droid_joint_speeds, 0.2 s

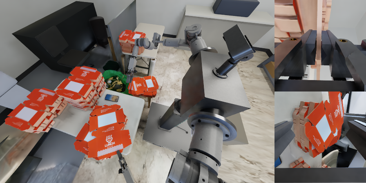R joints 156 -57 -123 -99 -87 -77 70, 451 -50 396, -1 78 -62, -1 62 78, 72. L joints 104 44 -29 -72 -50 -73 -82, 365 471 185, 75 -66 -1, 1 -1 100, 6. Camera 230 406 1051, 16 -50 -85, -96 -29 0

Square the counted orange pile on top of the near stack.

[0.00, 0.00, 0.00, 0.00, 0.00, 0.00, 0.00, 0.00, 0.55, 0.14, -0.41, -1.11, -0.55, 0.53, 1.14, 1.00]
